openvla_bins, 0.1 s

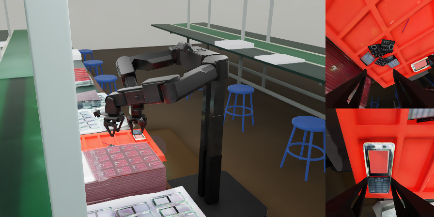R -144 132 1885, 0 95 30, -95 9 -30, 54. L -237 116 1660, 0 94 34, 28 -33 90, 62. Base. Camera 812, 0 -94 -34

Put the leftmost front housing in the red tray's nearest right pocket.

127 131 130 128 126 129 123 128 128 128 128 128 128 160 128 128 128
